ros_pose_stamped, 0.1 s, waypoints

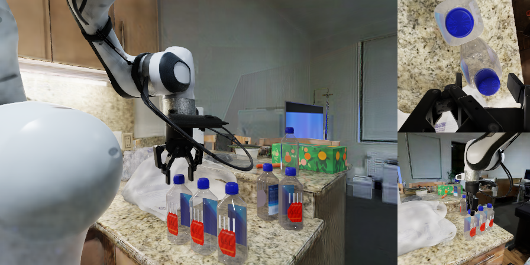R 383 124 52, 0 1 -100, -91 42 0, 61. Camera -57 -275 209, 80 60 -5, 60 -80 -2
pose: {position: {x: 0.3826, y: 0.1239, z: 0.0517}, orientation: {x: -0.538, y: 0.843, z: 0.004, w: 0.002}}
gripper: {position: 0.0611}

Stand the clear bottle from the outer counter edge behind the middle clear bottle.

pose: {position: {x: 0.3870, y: 0.1186, z: 0.0971}, orientation: {x: -0.492, y: 0.870, z: 0.001, w: -0.001}}
gripper: {position: 0.0620}
